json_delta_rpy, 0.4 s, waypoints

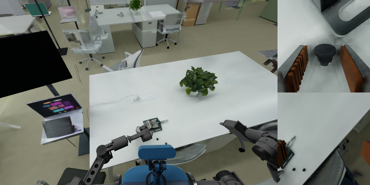R 315 -489 383, 59 -1 -81, -53 -76 -38, 68. L 443 9 17, 24 -10 -97, -38 -93 0, 30. Camera -41 78 1137, 67 -2 -75, -3 -100 0

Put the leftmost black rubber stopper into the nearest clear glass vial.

{"left": {"position": {"x": 0.5, "y": 0.2, "z": -0.4}, "rotation": {"roll": -0.4, "pitch": -0.1, "yaw": 0.1}, "grip": 0.21}}
